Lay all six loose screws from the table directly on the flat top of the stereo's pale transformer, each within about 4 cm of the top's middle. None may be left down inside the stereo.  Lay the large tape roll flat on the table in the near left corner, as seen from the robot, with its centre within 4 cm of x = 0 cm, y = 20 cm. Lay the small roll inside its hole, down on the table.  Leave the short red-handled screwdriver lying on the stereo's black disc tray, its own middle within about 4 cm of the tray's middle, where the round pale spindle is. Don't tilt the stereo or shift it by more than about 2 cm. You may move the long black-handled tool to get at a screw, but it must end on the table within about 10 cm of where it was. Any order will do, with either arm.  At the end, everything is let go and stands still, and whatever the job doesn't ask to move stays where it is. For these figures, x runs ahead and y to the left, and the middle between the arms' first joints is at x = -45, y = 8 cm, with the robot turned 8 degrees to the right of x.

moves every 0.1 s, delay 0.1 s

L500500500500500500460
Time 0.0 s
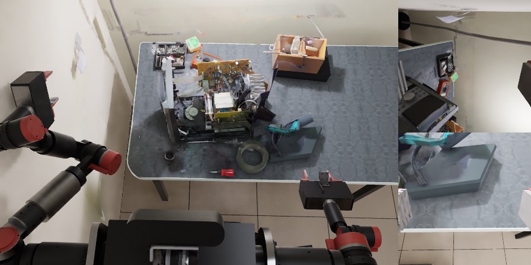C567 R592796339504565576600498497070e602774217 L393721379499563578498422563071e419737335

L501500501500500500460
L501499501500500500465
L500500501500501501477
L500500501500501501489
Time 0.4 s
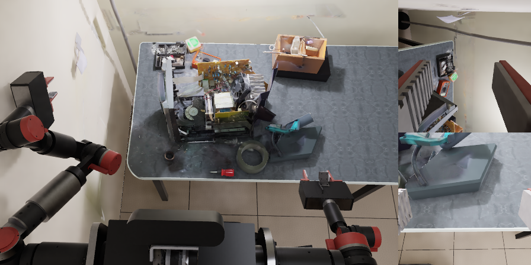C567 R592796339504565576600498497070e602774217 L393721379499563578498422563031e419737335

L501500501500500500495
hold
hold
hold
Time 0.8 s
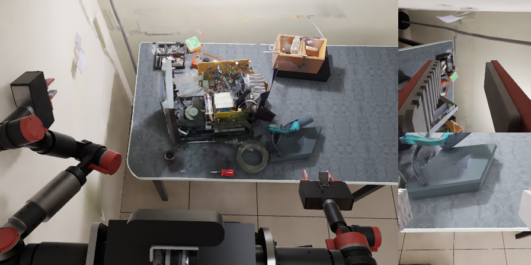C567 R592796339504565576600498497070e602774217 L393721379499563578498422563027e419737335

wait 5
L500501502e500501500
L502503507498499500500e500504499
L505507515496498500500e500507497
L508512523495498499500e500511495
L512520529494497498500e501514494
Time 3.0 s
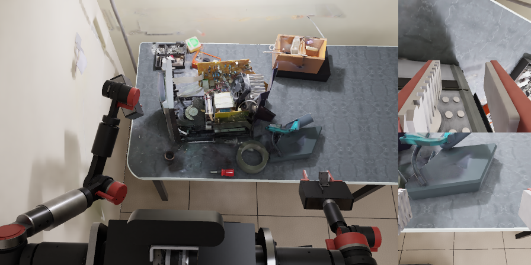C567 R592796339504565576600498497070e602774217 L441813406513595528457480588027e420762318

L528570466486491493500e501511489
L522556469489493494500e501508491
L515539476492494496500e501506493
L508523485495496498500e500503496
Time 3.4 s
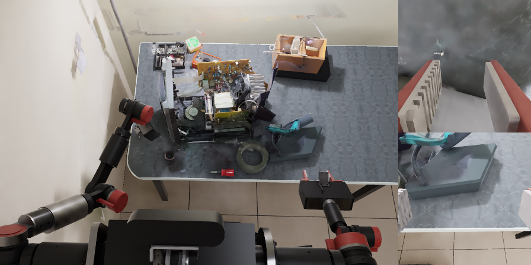C567 R592796339504565576600498497070e602774217 L450838393518597514446498584027e421766314

L503508495e500501499
hold
hold
hold
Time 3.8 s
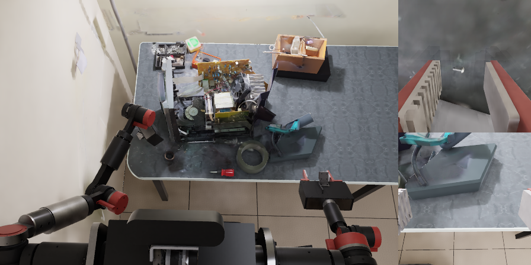C567 R592796339504565576600498497070e602774217 L451840391519597512445500584027e421767313

hold
L501501500
L502502499
L502502499
L502502500
L502502500
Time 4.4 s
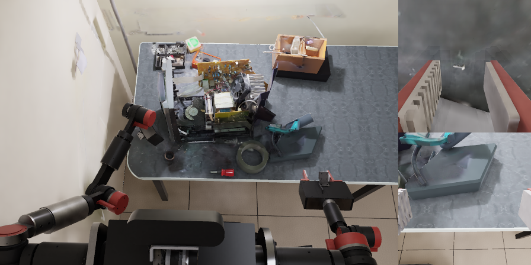C567 R592796339504565576600498497070e602774217 L452840391519597512445500583027e421767313

hold
L501501500
L501502501
L501502501e506496501
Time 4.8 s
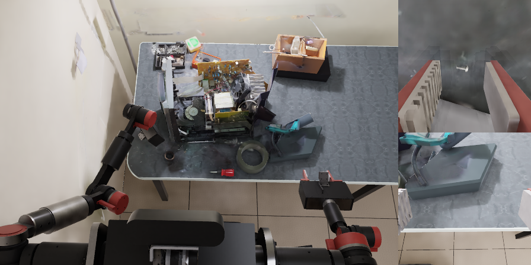C567 R592796339504565576600498497070e602774217 L452841391519597512445500583027e422766313

L501502501e506496501
L502502501
L502502501
L502502501
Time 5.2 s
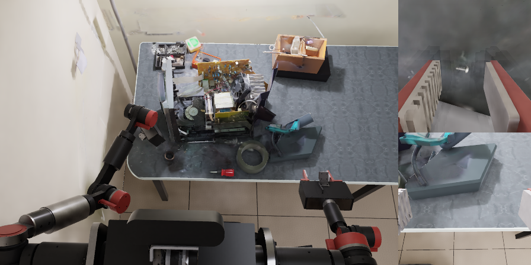C567 R592796339504565576600498497070e602774217 L453842392519597512445500584027e423765314

L502502501
L501502501
L501502501
L501502501
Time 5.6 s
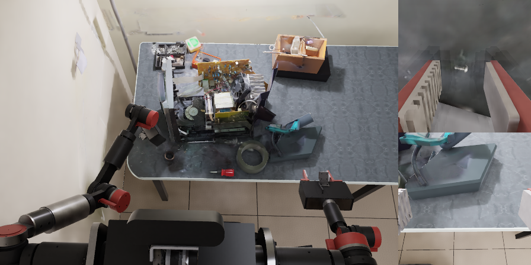C567 R592796339504565576600498497070e602774217 L453843392519597512445500584027e423765314

L502502501
L502502501
L501502501
L501502501
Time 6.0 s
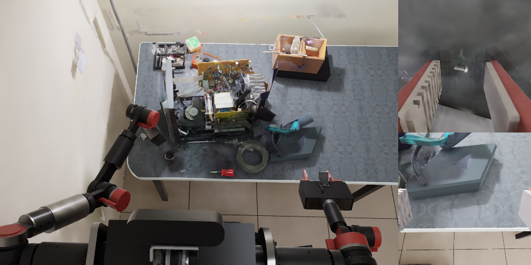C567 R592796339504565576600498497070e602774217 L454843392519597512445500584027e423764315

L502502501
L502502501
L502502501
L501502501
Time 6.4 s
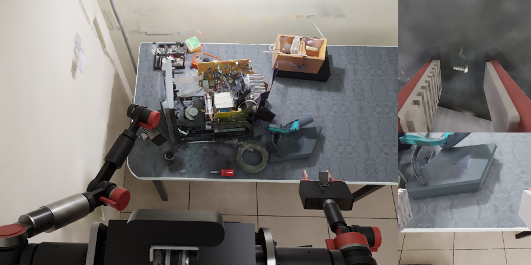C567 R592796339504565576600498497070e602774217 L455844393519597512445500584027e423764315

L501502500
L502502500e505496501
L502503501e505495502
L503502501
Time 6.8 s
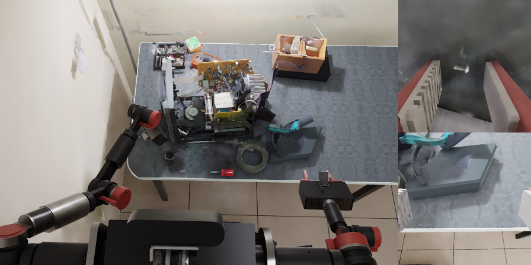C567 R592796339504565576600498497070e602774217 L455845393518598512445500584027e424763316

L500500500
L500500500
L501500499
hold
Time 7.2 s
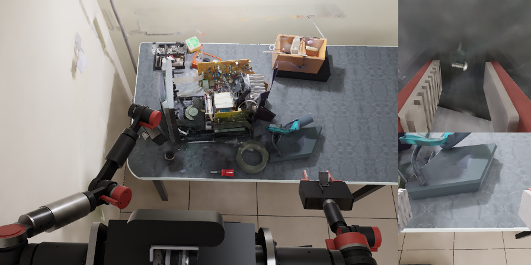C567 R592796339504565576600498497070e602774217 L455845393519597513445499584027e424763316

L500501500
L500502500
hold
hold
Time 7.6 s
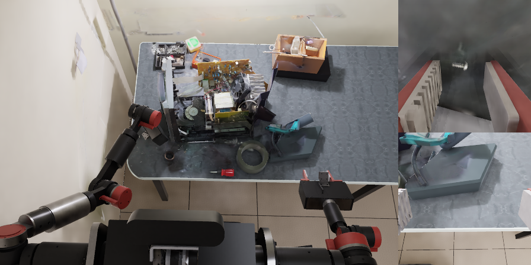C567 R592796339504565576600498497070e602774217 L455845393519597513445499584027e424763316

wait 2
L500500500500500500473
L500500500500500500473
L500501500500500500482
L500501500500500500493
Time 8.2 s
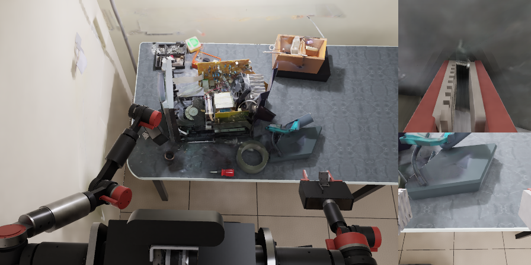C567 R592796339504565576600498497070e602774217 L456845394519597513445499584008e424763316

L500500499500500500493
L500500499500500500493
hold
hold
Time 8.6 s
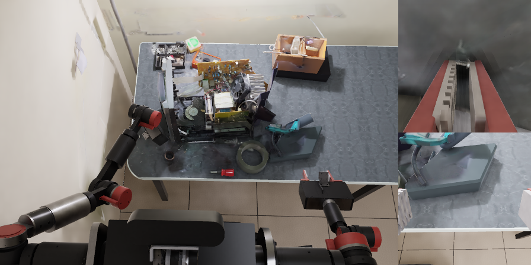C567 R592796339504565576600498497070e602774217 L456845394519597513445499584008e423764315

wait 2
L499499500e499500501
L495495501501500501493e496504498
L491491501502499501493e491511494
L491487499504499501493e488516489
L494484493504501501493e486520485
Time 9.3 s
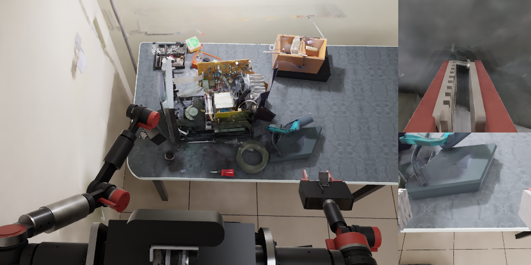C567 R592796339504565576600498497070e602774217 L453841394518597517444496583008e421767313

L499483484504503500493e484521483
L505481477504504499493e482522480
L512482467502506498493e483521479
L516483460501508498493e484519478
